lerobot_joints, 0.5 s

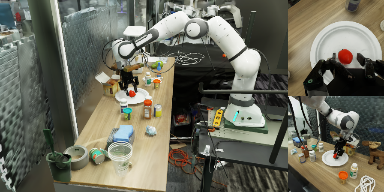R joints -12 48 11 -77 2 104 28, 645 -2 31, -34 21 -92, 53 85 0, 61. Camera 201 1320 769, 23 -85 -48, -96 -27 0
{"j1.pos": -12.4, "j2.pos": 48.4, "j3.pos": 11.2, "j4.pos": -76.5, "j5.pos": 1.9, "j6.pos": 103.8, "j7.pos": 28.2, "grip.pos": 74}

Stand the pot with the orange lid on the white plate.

{"j1.pos": -13.7, "j2.pos": 41.7, "j3.pos": 11.1, "j4.pos": -77.1, "j5.pos": 2.0, "j6.pos": 99.0, "j7.pos": 27.9, "grip.pos": 74}
